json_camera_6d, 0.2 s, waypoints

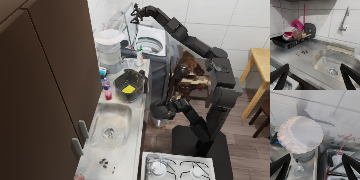R -29 -612 1714, -88 23 41, 4 -84 55, 99. L 170 144 1342, -94 26 -23, -35 -72 60, 99. Base. Camera 1470, 0 -69 -73
{"right": {"position": [-0.029, -0.612, 1.714], "rotation": [-0.465, -0.501, -0.730, 0.039, -0.836, 0.548], "gripper": 0.099}, "left": {"position": [0.170, 0.144, 1.342], "rotation": [0.008, -0.643, -0.766, -0.351, -0.719, 0.600], "gripper": 0.099}, "base": [0.000, 0.000, 0.000]}

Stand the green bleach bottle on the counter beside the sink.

{"right": {"position": [-0.028, -0.612, 1.714], "rotation": [-0.464, -0.506, -0.727, 0.049, -0.834, 0.549], "gripper": 0.099}, "left": {"position": [0.170, 0.144, 1.342], "rotation": [0.018, -0.638, -0.770, -0.352, -0.725, 0.592], "gripper": 0.099}, "base": [0.020, 0.001, -0.006]}
